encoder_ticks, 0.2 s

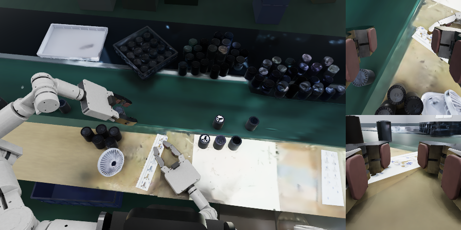R joints 99 -85 -143 -78 -113 13 125, 503 92 20, 77 64 -6, 64 -77 -4, 52. L joints -152 -46 144 -110 -81 76 10, 572 234 262, 24 -52 -82, -92 -38 -3, 97. Camera 19 -8 1278, 48 3 -88, 8 -100 1
3171,1086,419,1166,759,2199,3475,52,316,1530,3688,796,1121,2915,2158,97

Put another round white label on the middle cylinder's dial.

3175,1082,420,1169,760,2199,3478,57,314,1526,3687,801,1117,2917,2161,96
